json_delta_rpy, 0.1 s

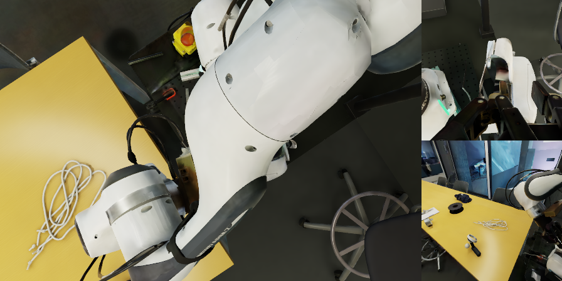R 109 212 315, -79 19 -58, 26 97 -3, 35. Camera 129 131 997, -1 -2 -100, -85 53 0

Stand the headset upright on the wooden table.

{"arm": {"position": {"x": -10.4, "y": 3.6, "z": -8.4}, "rotation": {"roll": 0.3, "pitch": 0.0, "yaw": 0.2}, "grip": 0.37}}
